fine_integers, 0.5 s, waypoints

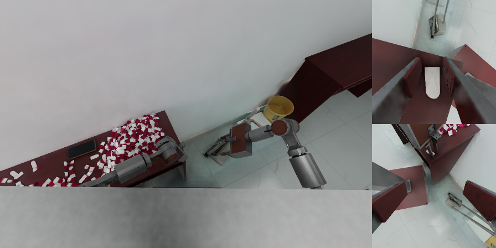R 388 -183 198, 9 56 -82, 99 -17 -1, 84. L 424 38 18, 23 -25 -94, -75 -66 -1, 31. Base. Camera 63 -1 974, 51 1 -86, 1 -100 -1
38846,-18268,19830,-20421,-17240,-6343,8400,42446,3791,1849,27014,-12239,4866,3058,0,0,0

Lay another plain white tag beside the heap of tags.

38836,-18295,19830,-20409,-17251,-6365,8400,42473,3723,2899,26997,-12213,4893,4272,-3,2,0
